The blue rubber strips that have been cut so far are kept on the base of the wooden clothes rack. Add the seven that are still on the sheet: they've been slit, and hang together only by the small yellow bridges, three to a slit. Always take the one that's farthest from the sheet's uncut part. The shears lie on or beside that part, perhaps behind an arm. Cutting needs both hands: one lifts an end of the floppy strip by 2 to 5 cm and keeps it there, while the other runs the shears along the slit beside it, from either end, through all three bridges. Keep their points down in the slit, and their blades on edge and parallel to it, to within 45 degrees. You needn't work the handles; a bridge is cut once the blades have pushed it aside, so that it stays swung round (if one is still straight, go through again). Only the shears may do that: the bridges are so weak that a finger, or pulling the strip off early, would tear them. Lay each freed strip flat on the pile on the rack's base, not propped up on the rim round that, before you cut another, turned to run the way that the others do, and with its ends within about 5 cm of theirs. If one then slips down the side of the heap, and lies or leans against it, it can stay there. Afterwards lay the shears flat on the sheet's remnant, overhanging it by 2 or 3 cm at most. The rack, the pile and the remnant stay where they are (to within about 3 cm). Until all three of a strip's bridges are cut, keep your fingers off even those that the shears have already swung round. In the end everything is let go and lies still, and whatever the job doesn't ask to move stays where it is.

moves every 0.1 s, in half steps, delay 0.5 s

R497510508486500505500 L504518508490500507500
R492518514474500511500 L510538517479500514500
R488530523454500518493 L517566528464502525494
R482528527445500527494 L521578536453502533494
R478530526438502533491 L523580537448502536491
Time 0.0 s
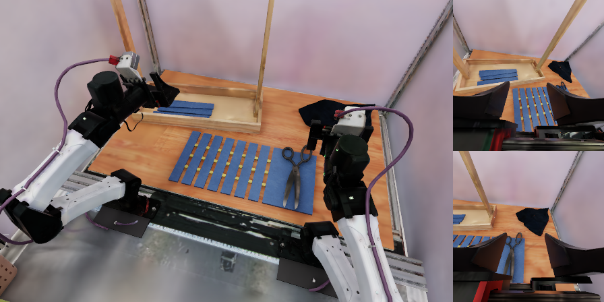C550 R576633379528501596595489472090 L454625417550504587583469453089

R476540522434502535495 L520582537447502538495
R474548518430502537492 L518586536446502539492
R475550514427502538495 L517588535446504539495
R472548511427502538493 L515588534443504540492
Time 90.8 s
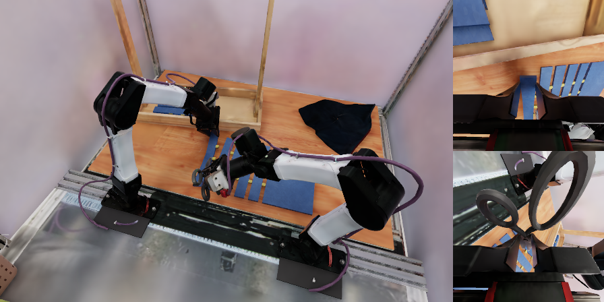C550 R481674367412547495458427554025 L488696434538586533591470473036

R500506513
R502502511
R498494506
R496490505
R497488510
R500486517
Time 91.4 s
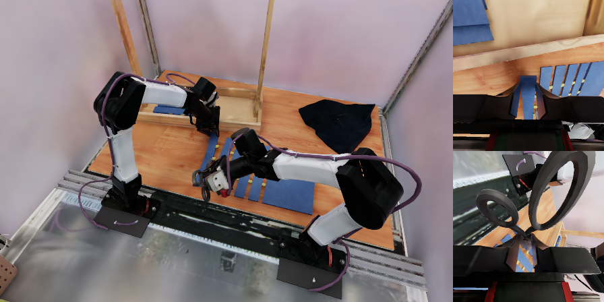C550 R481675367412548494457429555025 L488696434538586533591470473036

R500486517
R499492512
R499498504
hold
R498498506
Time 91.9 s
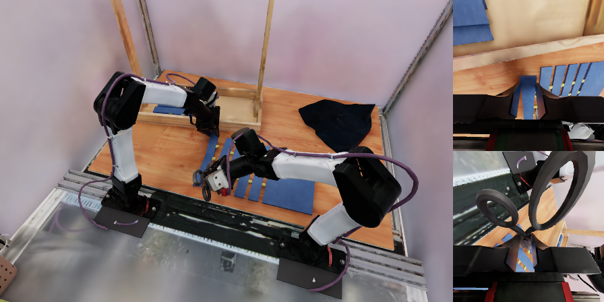C550 R482676368412548494458429556025 L488696434538586533591470473036

R495494514
R496492512
R497494510
R499496504
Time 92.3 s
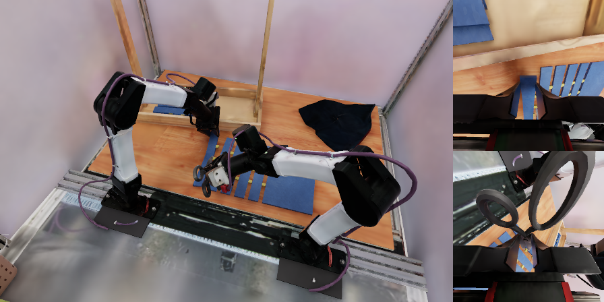C550 R482675370412547496459428556025 L488696434538586533591470473036

R499496504
R500494510
R499494514
R497494520
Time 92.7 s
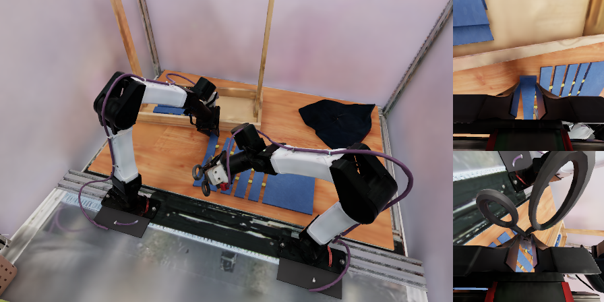C550 R481675371412547494458429557025 L488696434538586533591470473036

R498494523
R499492524
R499490524507500500490
R500488520507500500490
R500490517509500502490
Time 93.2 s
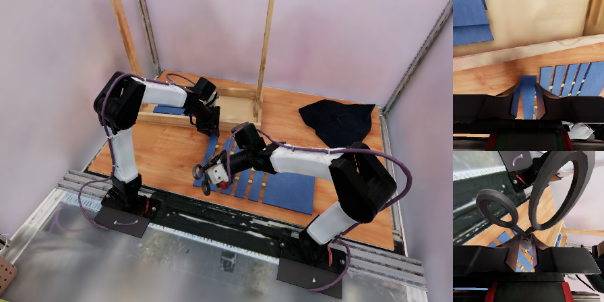C550 R481675371412548494458430557025 L488696434538586533591470473036

R499490514509500502490
R499490514510500503490
R502488521510500503490
R505486526510500503490
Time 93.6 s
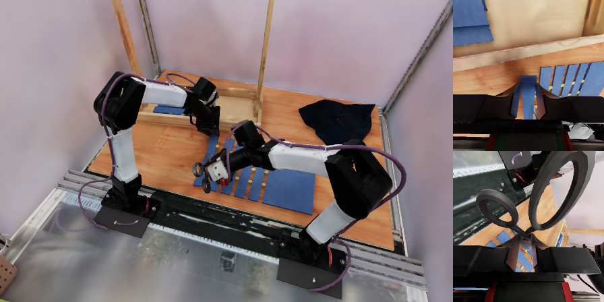C550 R481675373413548493457431558025 L488696434539586533591469473036

R506484529510500503490
R507484530510502503490
R506482529512500501490
R507482528509500502490 L498502496
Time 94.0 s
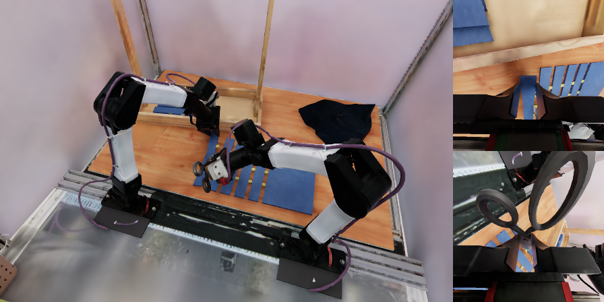C550 R481675374413548492457431558025 L489696434539586534591469473036

R503486520507498500490
R502496507
R503508492
R504514488492498497490
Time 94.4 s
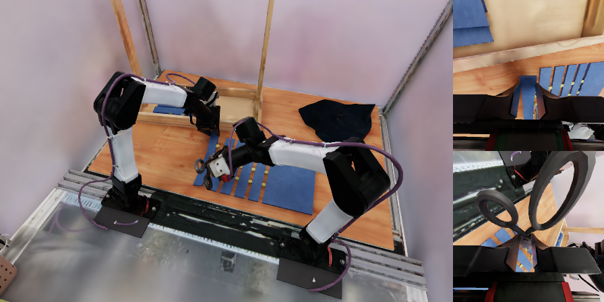C550 R483674376413548493457431558025 L489696435539586534591469473036

R502514487492498497490
R502512487492498497490
R502510487494498498490
R502508491
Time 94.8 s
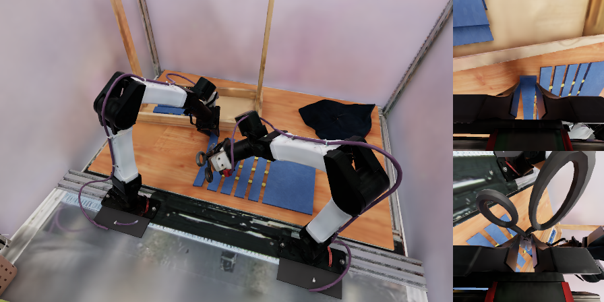C550 R483671381412547497459426554025 L488696434539586533591470473036

R500506493
R501504496
R501504496
R502504497
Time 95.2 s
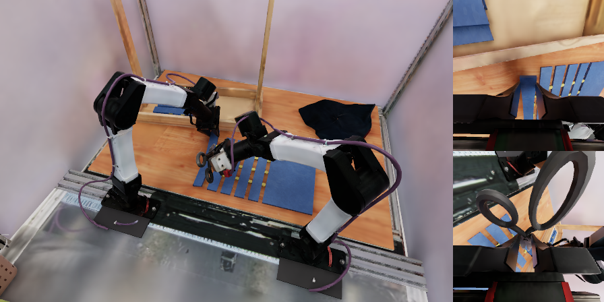C550 R483672381412548496458427554025 L488696434539586533591470473036

R502506497
R502506497
R502508504
R504510511
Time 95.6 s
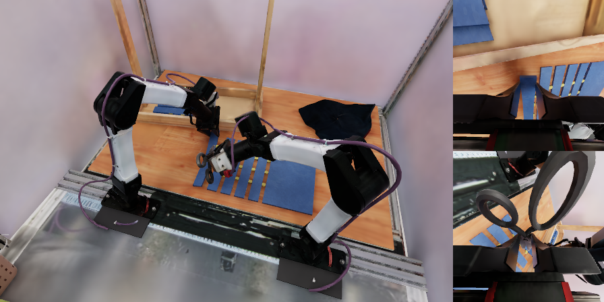C550 R483672380412548496458428555025 L488696434539586533591470473036

R504510511
R501504508
R501496506
R498492503
R500490510
R501488518
R500488517
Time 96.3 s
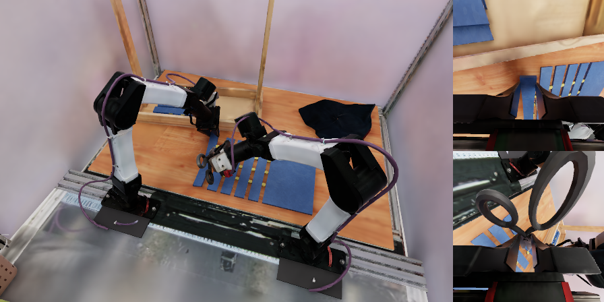C550 R484673381413548494457429556025 L488696434538586533591470473036

R498486516
R494484511
R496482509
R496482509
R496482509
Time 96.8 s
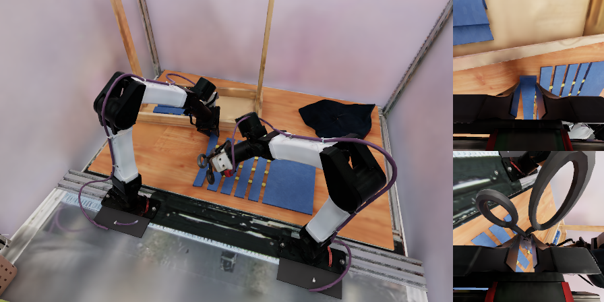C550 R484674381413548494457430557025 L488696434538586533591470473036

R492480517
R492478524
R493482522
R499492512
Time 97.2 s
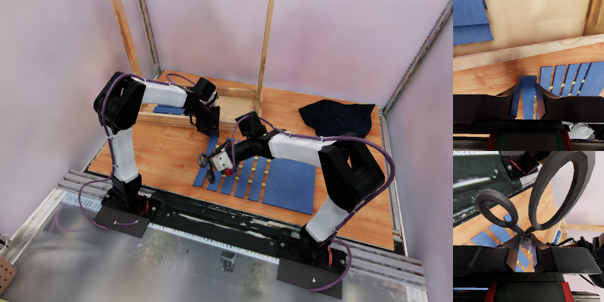C550 R484674382413549494457430557025 L488696434538586533591470473036

hold
hold
hold
hold
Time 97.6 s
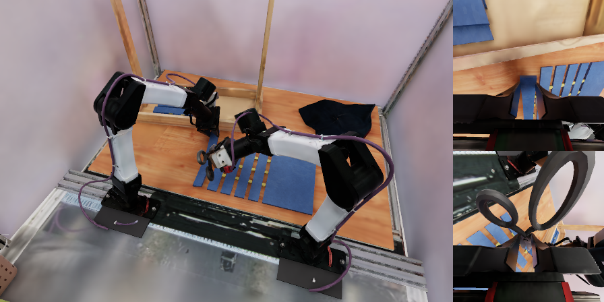C550 R484672384413548494457429556025 L488696434538586533591470473036

R498498509
R499496514
R499496514
R499496512
R498494513
R498492519
R498492523
R500490527
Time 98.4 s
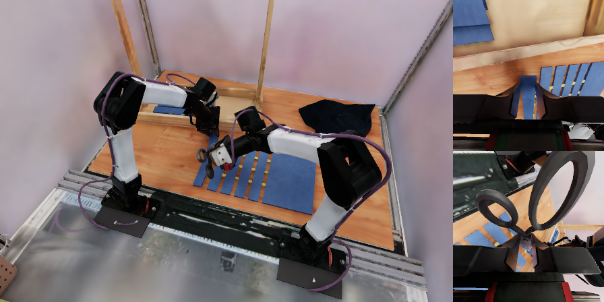C550 R484672384413548494457429556025 L488696434538586534591470473036

R499492524507502500490
R498492519509502502490
R498492516509502502490
R498492513509500502490
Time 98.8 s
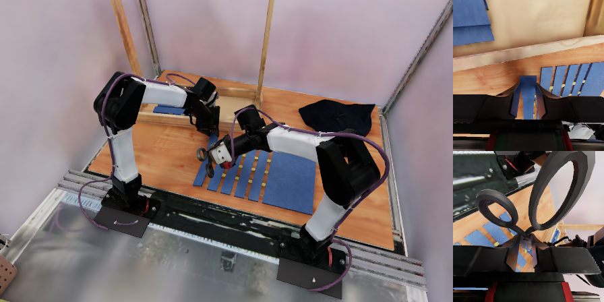C550 R484671385413548493457430557025 L488696434538586534592470473036

R499494522509500502490
R503492530509500502490
R510478520509500502490
R518462503509500502490
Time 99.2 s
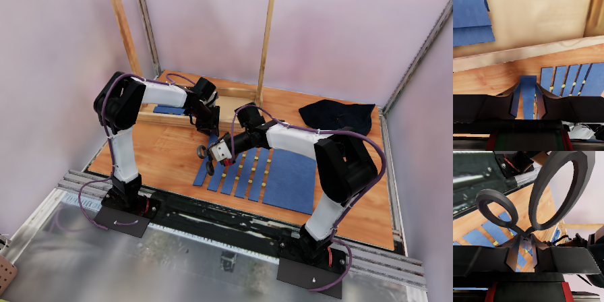C550 R484671387413548493457431558025 L488696435538586534592470473036

R532464481509500502490
R539470467506498502490
R545474459 L495500504
R546494455 L495500506
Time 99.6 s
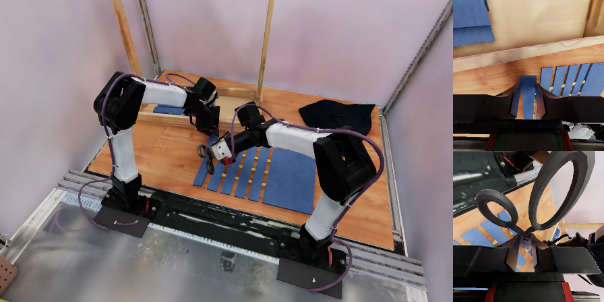C550 R484671388413548493457431559025 L488696435538586534592470473036

R535514453491498498490 L495500506
R530528450487496498490 L496500505
R525530449485496496490 L496500505
R527524450487496498490 L496500505
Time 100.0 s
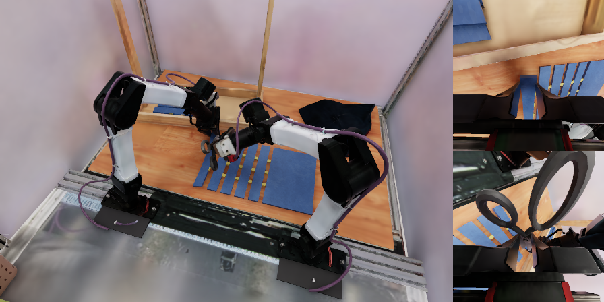C550 R487667390412548497458427555025 L489696434540586532591468472036

R527516453488498499490 L496500505
R526514452488498499490 L498500506
R526516452487496500490 L499498504
R521520451486496499490
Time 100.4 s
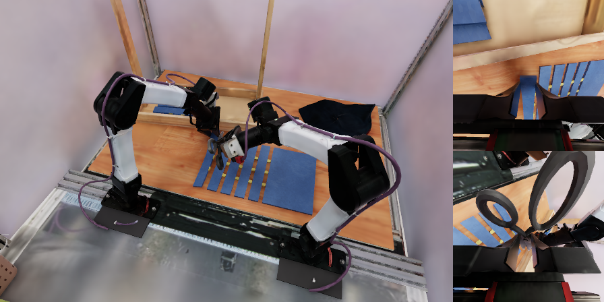C550 R492665389412547499459425552025 L489696434540586532591468473036

R516522455486496499490
R512522457484496498490
R508520459484496498490
R510518460486498499490
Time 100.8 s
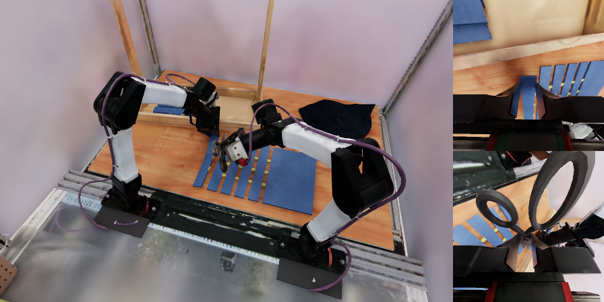C550 R495665387412548499459425552025 L488696434539586532591469473036

R509518462486498499490
R508516466486498499490
R504510475488498499490
R501506488493500500490
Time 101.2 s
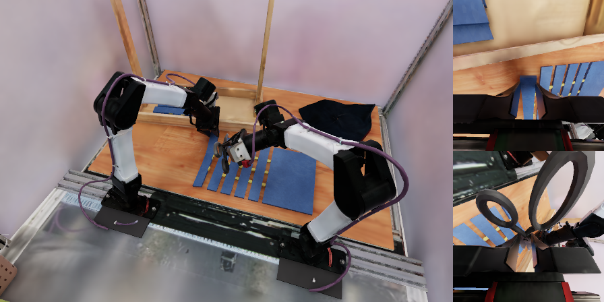C550 R496666386412548499459425551025 L488696434539586533591469473036

R499504494
hold
hold
hold
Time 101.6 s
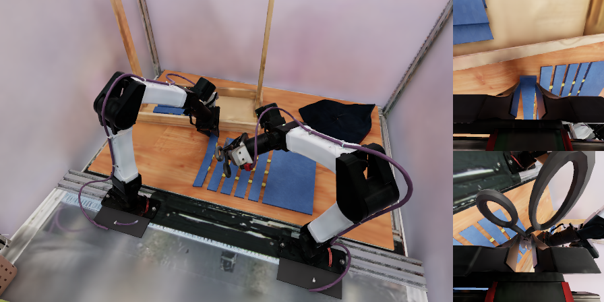C550 R497667383412548496458427554025 L488696434539586533591469473036

hold
L487476500501506506490
L473452500500512513490
R498498496 L452414501506524525490
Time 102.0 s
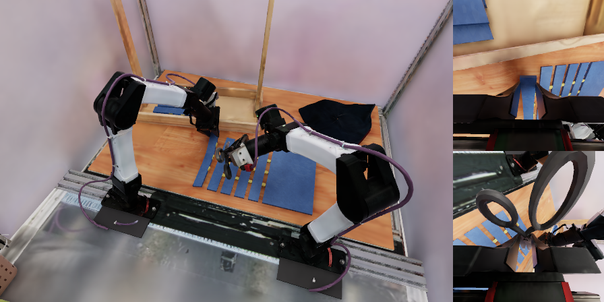C550 R497668382412548495458428556025 L488696434539586533591469473036

R496496489 L432382504511534536490
R495494484 L424364511519542544490
R493492480 L423362513523546552490
R490494480504498498490 L423374510523550560490
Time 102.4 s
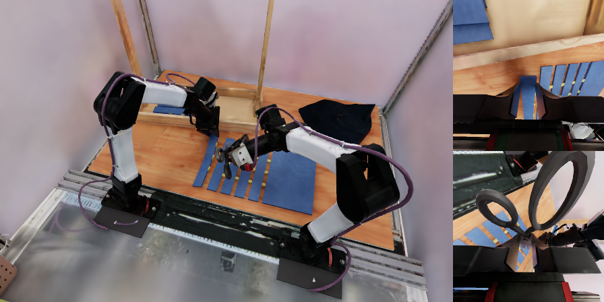C550 R497668382412548495458429556025 L488696434538587532591470472036

R492496481 L421386506521550566490
R491500478 L422390507520550567490
R492506474502502494490 L426398509520550570490
R491508468503502492490 L427408511518550573490
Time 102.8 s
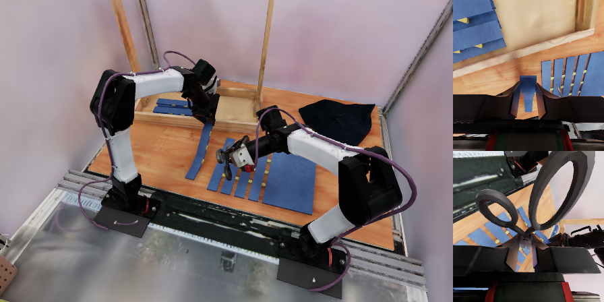C550 R498667380412548495458429557025 L483679438532589534589484458036

R491508471503504492490 L425412514517550575490
R494508478506506492490 L422426517513550577490
R496508482507508490490 L420438520510548577490
R496508485509510492490 L416468522502546581490
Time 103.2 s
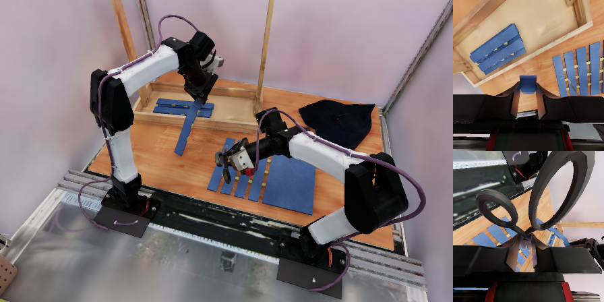C550 R496666375412546493458428556025 L476656442520588544579512439036

R495508486508510493490 L415488527498544583490
R495510486508512493490 L417502531492544584490
R494508488509512494490 L417504535492542584490
R493508490509512494490 L415526537491538578490
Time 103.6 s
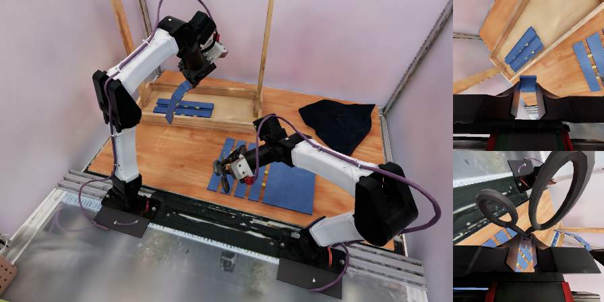C550 R495665367412546490456429556025 L469640446507585552556540427036

R494506491511512496490 L417550535489534574490
R496504499510514497490 L431590526485524556490
R495504506510514497490 L444600521489516534490
R494502511510514497490 L479598522493510512490
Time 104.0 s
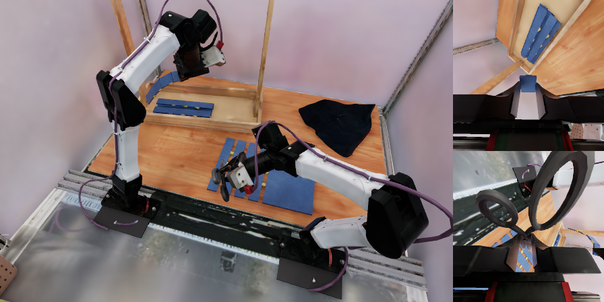C550 R494666360412547489455430556025 L461636449491584553523554419036

R492502514511514498490 L507596528494510498490
R492502511511514498490 L554580538492512484490
R492500511513514500490 L587580540486514475490
R493498520514514498490 L605588540477516470490
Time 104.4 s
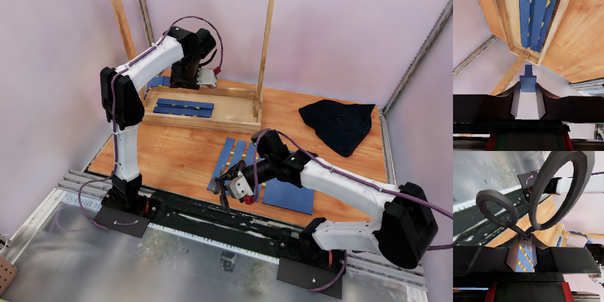C550 R494666353413547488455431556025 L451649452472584546492546411036

R493496530514514498490 L616586539474516468490
R493496537514514498490 L605584536469516465490
R493496537514514498490 L595584533464516461490
R493496537514512498490 L577592527459516462490
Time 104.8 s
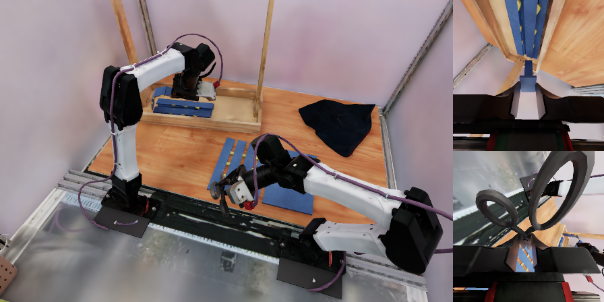C550 R494667350413547488455432558025 L452662455475586543488542410036

R493496537514512498490 L562596521455516464490
R492496534513512500490 L536592512456512472490
R494496528511510498490 L523586502458510479490
R494496521508506499490 L517578490464508485490
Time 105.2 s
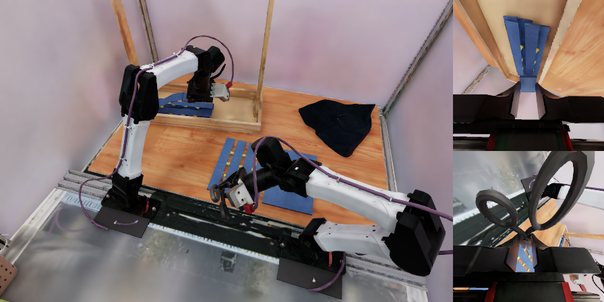C550 R494667348413547488455432558025 L467674463490593534488533406036

R496496512506504499490 L515570486466506489490
R498496506 L510550483473504492490
R498492503 L503532482479504494490
R497490500 L496518479482502497490
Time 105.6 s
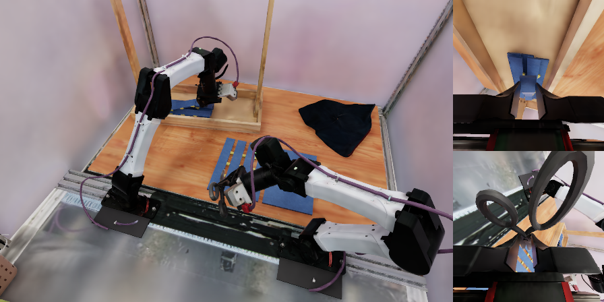C550 R493667351413548492457430557025 L477687469508598519488520403036

R498490499 L494510481487502498490
R498490499 L495510484487500498490
R498490499 L493516482488500499490
R498492499 L494516485488500499490
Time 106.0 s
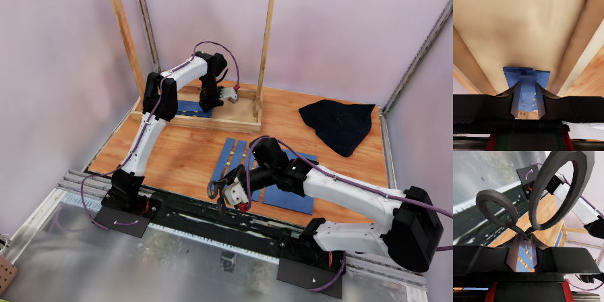C550 R493668353413549496457429557025 L480695471512599509486511402036

R498492499 L494514488493500500490
R498492499 L496512489494500501490
R498492499 L496510492
R500494500 L496506495
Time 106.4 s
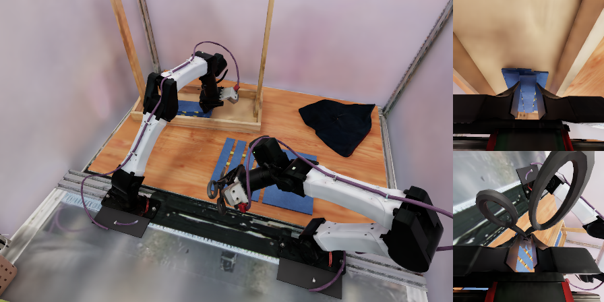C550 R493668353413549496457429556025 L480695470513599506485508401036

L498504496
hold
hold
L500496503
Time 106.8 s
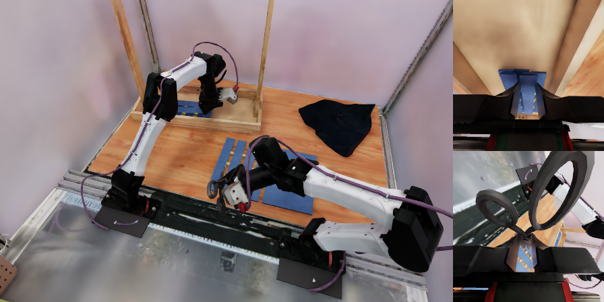C550 R493667353413549496457429556025 L479696469514599503485506401036

L502494504
L502494504
L502494504
L502494504
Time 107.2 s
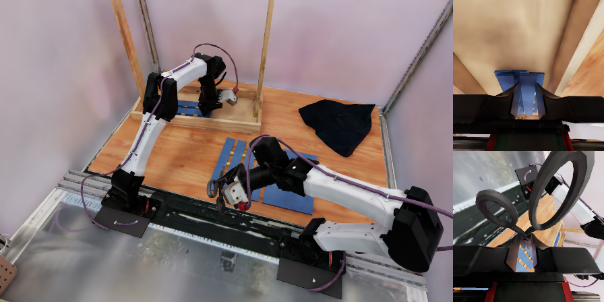C550 R493667353413549496458429556025 L479698468514599502485504401036

L502494504
L502492504
L502492504
L502492504
L502492504
L502492504
L502492504
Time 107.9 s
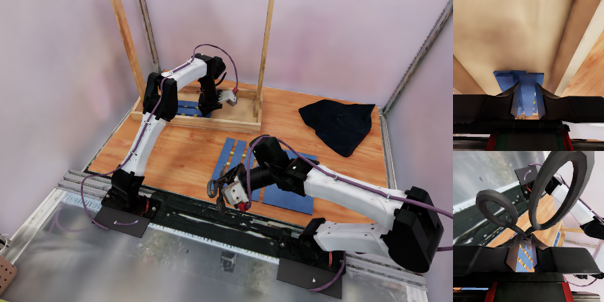C550 R493667353413548496458429556025 L479698468513599501485503401036

L502494504503500500514
L502494504501500498509
L502494504501500498508
L500494503
L502494501
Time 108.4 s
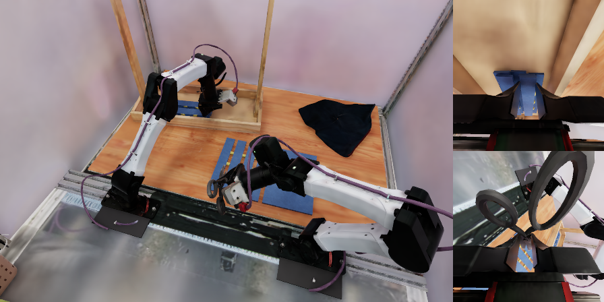C550 R493667353413548496458429556025 L479698468513599501485503401036

L500494500
hold
L498472493
L498444489
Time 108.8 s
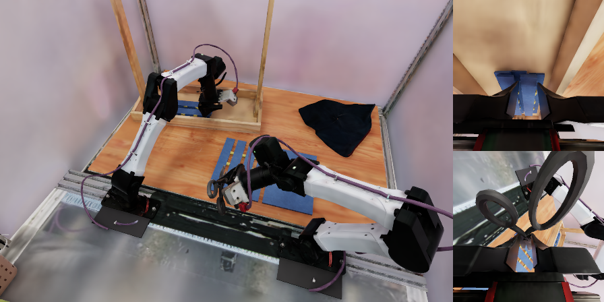C550 R493667353413548495458429556025 L479698468514599502485504401045

L499408474501492498500
L500388460502486497500
L507420438494464501505
L515446429490446503505
